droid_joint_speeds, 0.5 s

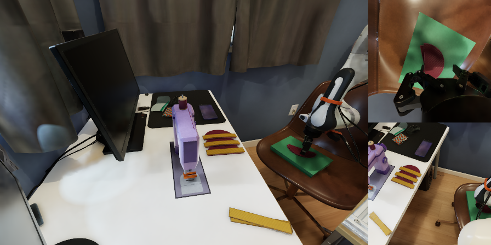R joints -33 59 0 -126 -13 185 -43, 374 -226 -197, -1 1 -100, -40 91 2, 89. Camera 98 691 460, 74 -39 -55, -48 -88 -2

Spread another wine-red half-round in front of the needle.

[0.00, 0.04, 0.00, 0.04, 0.00, 0.01, 0.00, 0.00]
